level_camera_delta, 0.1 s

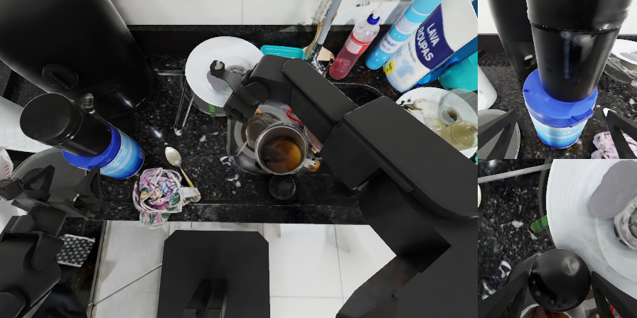R -13 513 286, -38 92 13, 46 6 89, 69. L -368 441 92, 2 34 94, 100 -1 -2, 99. Camera 624, -1 97 26, 100 1 0

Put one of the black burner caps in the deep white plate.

R490485533502518504481
